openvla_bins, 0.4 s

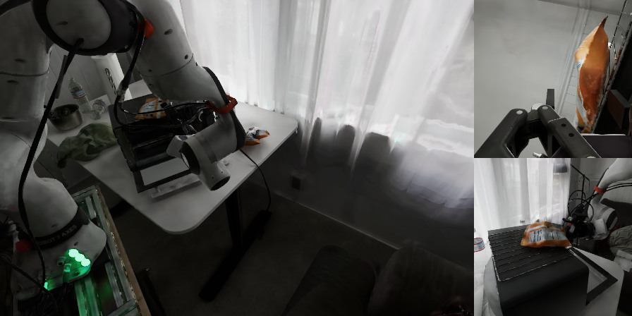R -243 -162 868, -57 -69 44, 5 50 86, 59. Camera 640, -7 -77 -63

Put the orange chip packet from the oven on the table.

127 127 129 128 129 129 170
